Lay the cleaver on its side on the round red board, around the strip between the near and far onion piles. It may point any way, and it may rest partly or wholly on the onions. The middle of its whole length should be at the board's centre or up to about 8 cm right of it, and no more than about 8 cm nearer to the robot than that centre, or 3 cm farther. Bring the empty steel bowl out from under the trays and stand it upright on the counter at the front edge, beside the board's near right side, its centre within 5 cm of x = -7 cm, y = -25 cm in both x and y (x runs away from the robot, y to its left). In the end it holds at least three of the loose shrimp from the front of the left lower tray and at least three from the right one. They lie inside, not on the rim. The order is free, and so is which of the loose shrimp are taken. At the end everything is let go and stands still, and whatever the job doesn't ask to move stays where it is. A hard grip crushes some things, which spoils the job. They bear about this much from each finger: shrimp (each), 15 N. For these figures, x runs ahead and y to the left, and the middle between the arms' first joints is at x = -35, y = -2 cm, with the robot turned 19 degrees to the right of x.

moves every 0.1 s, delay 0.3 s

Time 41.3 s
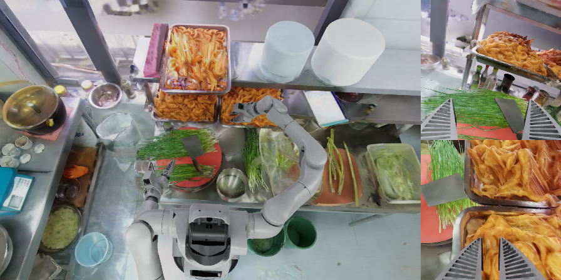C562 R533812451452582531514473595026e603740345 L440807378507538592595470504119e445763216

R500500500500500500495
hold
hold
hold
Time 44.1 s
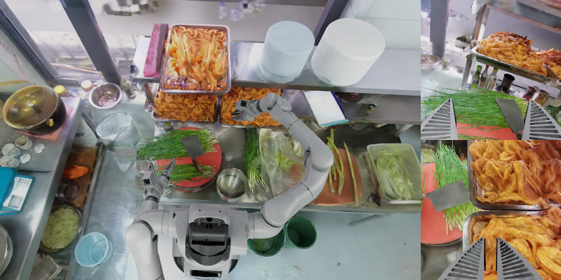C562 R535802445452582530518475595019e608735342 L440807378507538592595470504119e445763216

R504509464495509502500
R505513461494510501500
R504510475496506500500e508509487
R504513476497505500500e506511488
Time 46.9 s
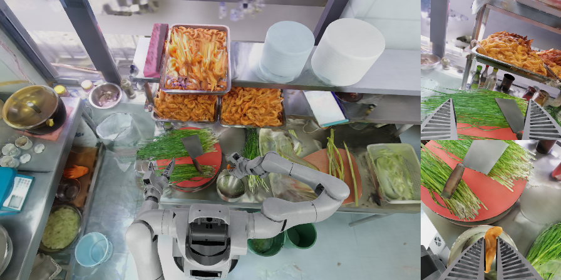C562 R533842378471590532569497572019e622750312 L440807378507538592595470504119e445763216

R498535483498503499500
R499537486498502499500
R498539491
R498535490
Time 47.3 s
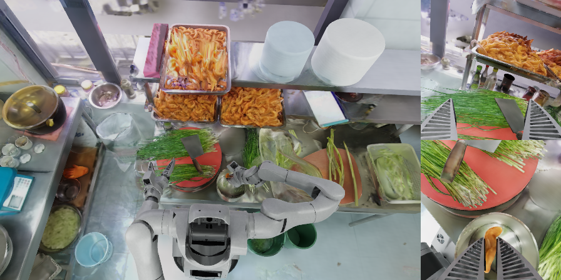C562 R531853371473591530573499569019e621755310 L440807378507538592595470504119e445763216

R498535491
R499538494
R499535494e492520492
R498531494e492519492
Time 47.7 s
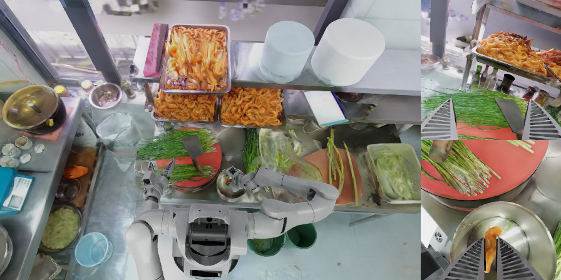C562 R531868368474592530574499567019e619762308 L440807378507538592595470504119e445763216

R499530491
R499525492
R498520494
R498516495
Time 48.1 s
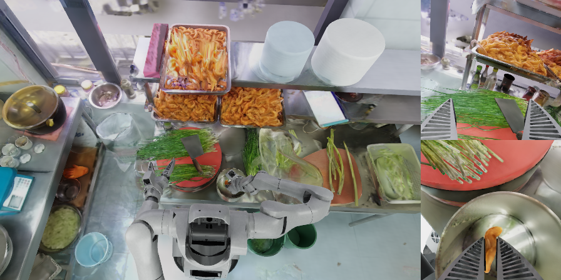C562 R531878368474592530574499567019e616767306 L440807378507538592595470504119e445763216

R499511495
R499510495
R499510495
R499510495
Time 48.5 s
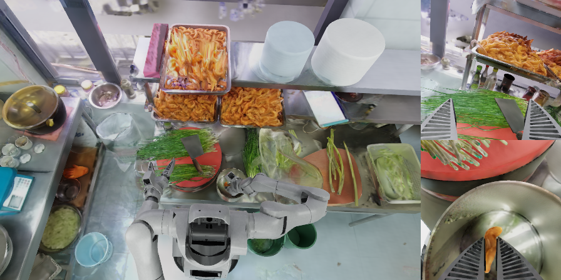C562 R531886368474592529574499567019e615771306 L440807378507538592595470504119e445763216

R499509495
R499509495
R499509495
R499508496
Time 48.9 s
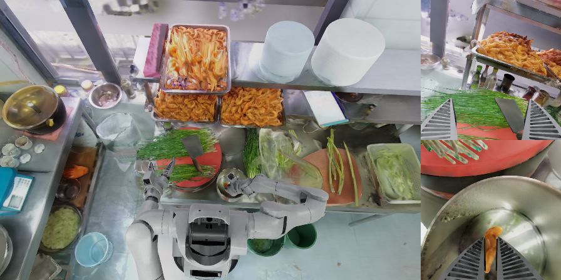C562 R531888367474592529574499567019e614772306 L440807378507538592595470504119e445763216

R499506496499500500514
R499504495499500500512
R499503495499500500507
R499502495
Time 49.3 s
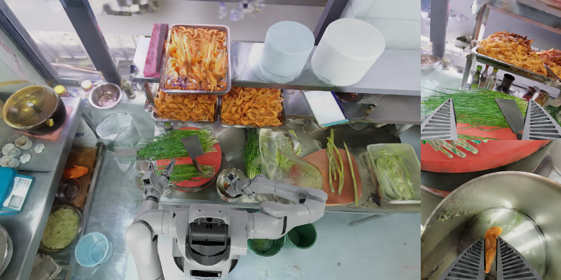C562 R531891368474592529574499567021e613772306 L440807378507538592595470504119e445763216

R500502495
R500502495
R500502496
R500501498
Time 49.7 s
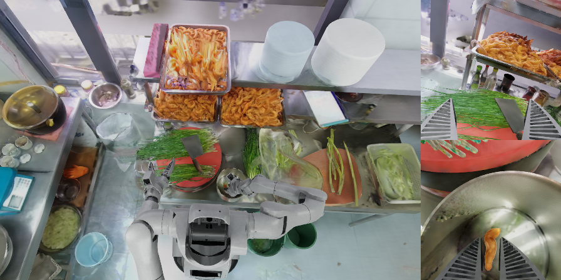C562 R531891368474592529574500567029e613773306 L440807378507538592595470504119e445763216

hold
hold
hold
R500492500
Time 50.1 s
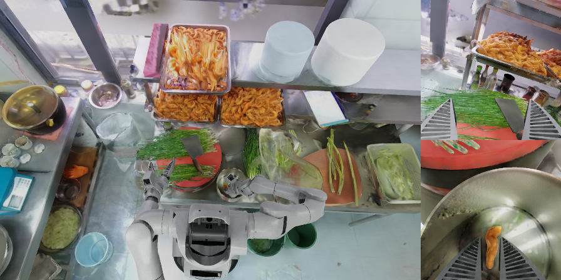C562 R531891366474592528574500567029e613772306 L440807378507538592595470504119e445763216

R500483500
R501465503
R502451508
R502443509
R503440509
R505439514503500500500e510479502
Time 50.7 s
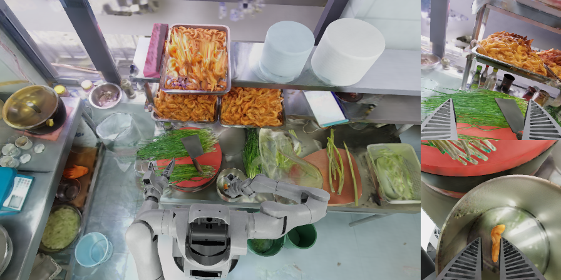C562 R530883364474593527574502567029e615769306 L440807378507538592595470504119e445763216

R507439519503500500500e509479503
R511447520502500500500
R513448528503501500500
R516449538504502501500
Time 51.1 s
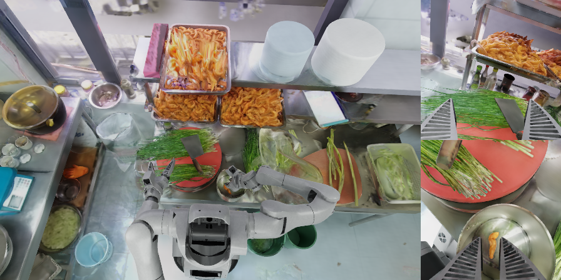C562 R531860367473592528575501566029e619761307 L440807378507538592595470504119e445763216

R517451543504501501500
R519454545504502501500
R518454545504502501500
R518454544504502502500
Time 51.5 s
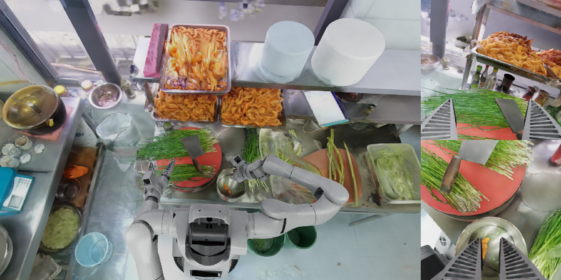C562 R535841376472591530575501566029e622753310 L440807378507538592595470504119e445763216

R518454545503502502500e497492514
R519454545503502501500e495493517
R515460537502502501500
R514456540503502502500
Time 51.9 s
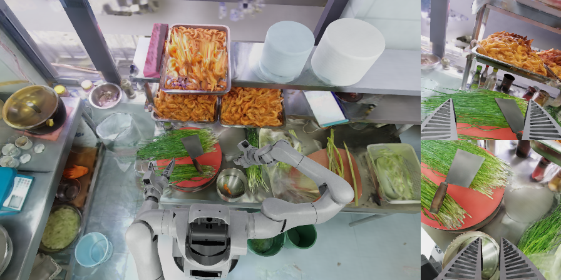C562 R542824392471589534577501564029e623746314 L440807378507538592595470504119e445763216

R515452543504502502500
R517455545504502501500
R517458546504501501500
R514467542503501501500
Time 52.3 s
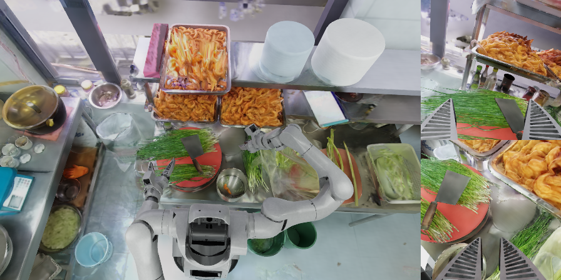C562 R549809406470588537579501562029e620743321 L440807378507538592595470504119e445763216

R513476538
R511480534
R509485532
R508492528
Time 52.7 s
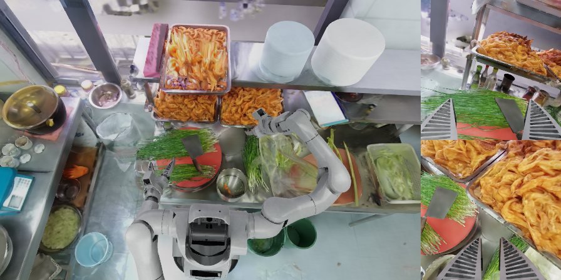C562 R555798420469587539580501560029e618739328 L440807378507538592595470504119e445763216

R506495524e497489505
R505495520e499487503
R505487522504501501500
R504489518503501501500
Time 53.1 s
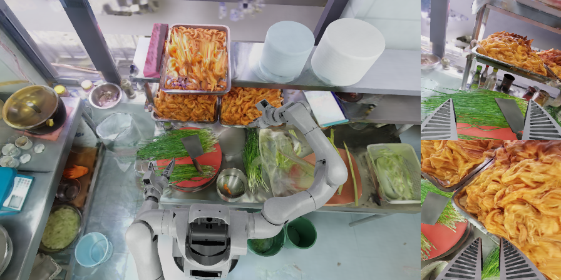C562 R560795431470587540580501560029e614736334 L440807378507538592595470504119e445763216

R504496512
R503496510
R502496510e500489501
R503497510e501487500
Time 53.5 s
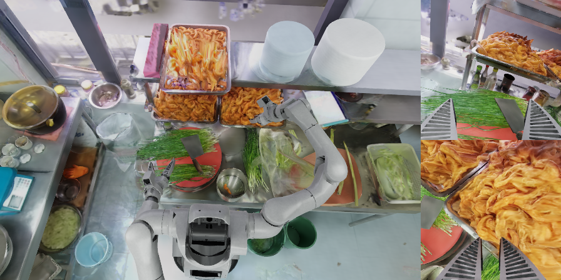C562 R562795437469586540580501560029e614733335 L440807378507538592595470504119e445763216

R501488513
R500489511
R501495507
R502496505
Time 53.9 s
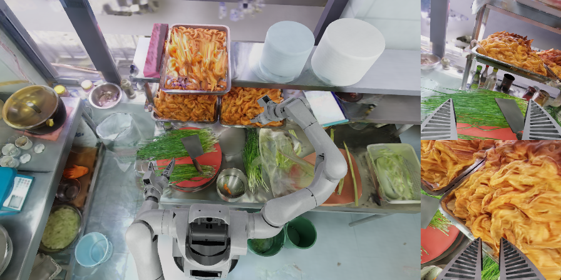C562 R563796439469586540580501560029e613731336 L440807378507538592595470504119e445763216

R502496504e501494499
R502496503
R500491504
R500493504
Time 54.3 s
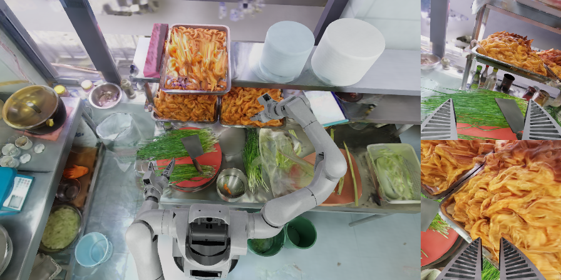C562 R563796440469586540580501560029e613730337 L440807378507538592595470504119e445763216

R501497502
R501498501
hold
hold
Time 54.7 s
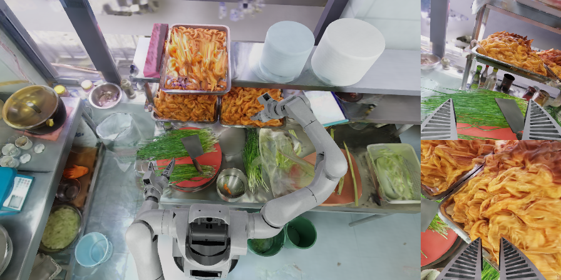C562 R563795441469586541580500560029e613729337 L440807378507538592595470504119e445763216

hold
hold
hold
hold
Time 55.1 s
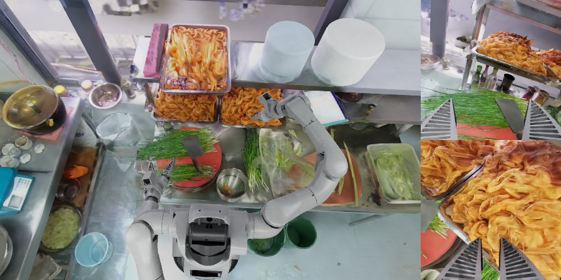C562 R563794441469586541580500560029e613728337 L440807378507538592595470504119e445763216

R499501502
R498502504500499500500
R496503504
R498501504
R498501504
R498503505500498499500e498492502
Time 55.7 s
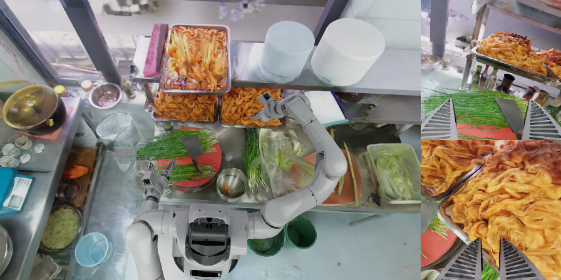C562 R563795442469586541580501560029e613728337 L440807378507538592595470504119e445763216

R497503505e498491502
R497493507
R495496505
R496502503
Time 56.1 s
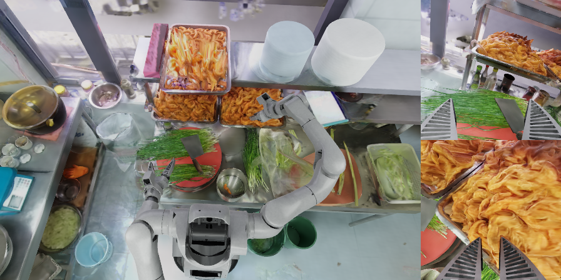C562 R563797443469586540579501561029e612728338 L440807378507538592595470504119e445763216

R495503504500498500500
R496503502
R498504503
R498504504
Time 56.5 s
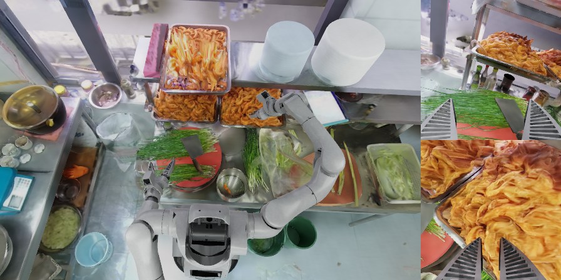C562 R562795445468586541579500561029e611726339 L440807378507538592595470504119e445763216

R498505504e498495502
R498508502e498495502
R496500505
R497501503
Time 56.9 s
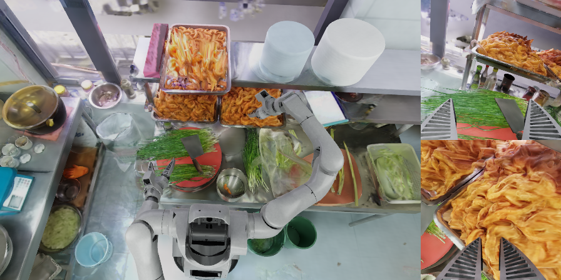C562 R561797446468586540578500562029e610726340 L440807378507538592595470504119e445763216

R497504502
R497506501
R497507500
R497508500
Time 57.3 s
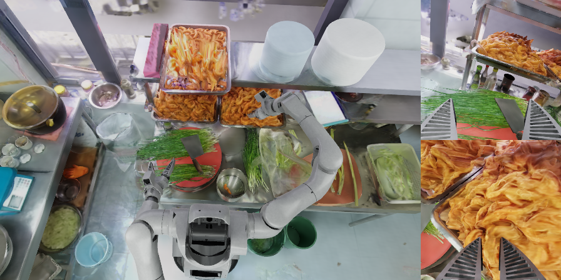C562 R560798448468586540578500562029e610725340 L440807378507538592595470504119e445763216

R497509500
R497508500
R498506499
R498505498
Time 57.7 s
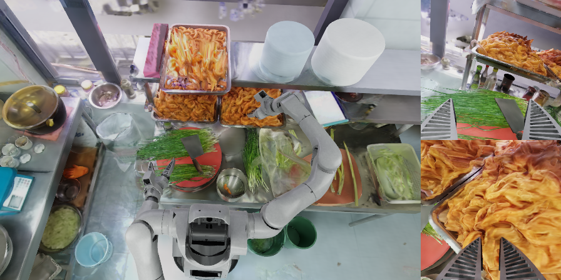C562 R560799448468586541578499562029e610726341 L440807378507538592595470504119e445763216

R499504498
R498504498
R498503498
R499502499
